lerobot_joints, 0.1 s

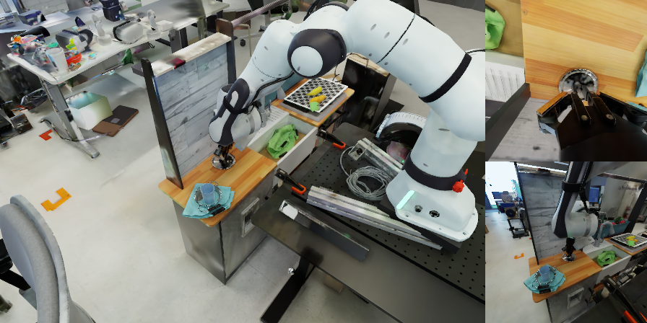R joints 16 67 -7 -92 26 166 -26, 652 96 22, 14 4 -99, -27 96 0, 17. Camera -13 716 898, 48 -53 -70, -74 -67 0
{"j1.pos": 16.5, "j2.pos": 67.0, "j3.pos": -6.8, "j4.pos": -91.6, "j5.pos": 25.9, "j6.pos": 166.4, "j7.pos": -25.8, "grip.pos": 20}

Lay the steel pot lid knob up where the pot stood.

{"j1.pos": 16.5, "j2.pos": 66.9, "j3.pos": -6.8, "j4.pos": -91.7, "j5.pos": 25.9, "j6.pos": 166.4, "j7.pos": -25.8, "grip.pos": 4}
